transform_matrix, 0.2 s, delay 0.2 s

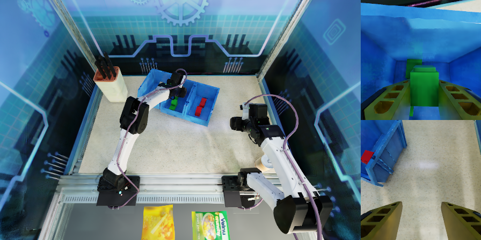R 269 -294 165, 63 0 -78, 1 -100 0, 59. L 555 -1 60, 60 -28 -75, -33 -94 8, 31. Camera -113 2 847, 50 0 -87, 0 -100 0
right matrix: 0.777 0.009 0.630 0.269 0.009 -1.000 0.003 -0.294 0.630 0.003 -0.777 0.165; gripper: 0.059
left matrix: 0.726 -0.331 0.603 0.555 -0.197 -0.940 -0.279 -0.001 0.659 0.084 -0.748 0.060; gripper: 0.031

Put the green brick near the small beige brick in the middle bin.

right matrix: 0.776 0.009 0.630 0.269 0.009 -1.000 0.003 -0.294 0.630 0.003 -0.776 0.165
left matrix: 0.710 -0.342 0.615 0.563 -0.185 -0.934 -0.306 -0.009 0.679 0.104 -0.727 0.045; gripper: 0.000
